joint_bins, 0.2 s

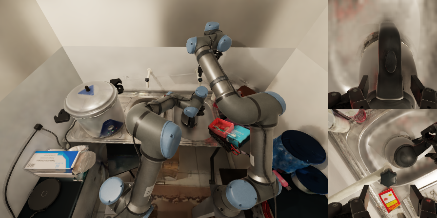R joints -71 -125 -37 -108 90 137, 720 -197 363, 0 -1 -100, -87 49 0, 58. L joints -122 -123 -86 -49 97 -212, 573 -161 95, 25 0 -97, 0 100 0, 60. Camera -129 42 951, 65 3 -76, 3 -100 -1

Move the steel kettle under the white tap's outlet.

128 128 128 128 128 128 170 130 120 130 130 125 129 174
